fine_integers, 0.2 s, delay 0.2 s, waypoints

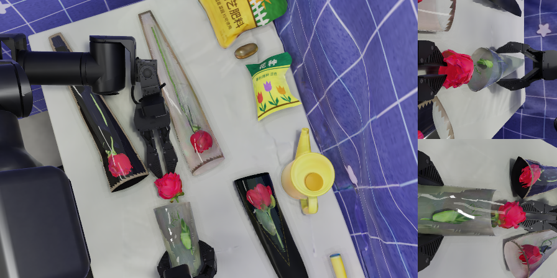R 210 -100 26, 0 62 -79, 100 0 1, 72. L 221 84 23, -10 -87 -47, -99 11 1, 13. Camera 281 -66 1106, 6 18 -98, 95 -31 0
21011,-10029,2600,-18367,-18393,-6432,7211,22080,8411,2284,14657,-16259,8677,1278

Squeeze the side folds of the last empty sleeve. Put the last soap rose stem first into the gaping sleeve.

20928,-10137,2340,-18383,-18378,-6266,6508,21791,1137,3284,14812,-16126,8848,1246
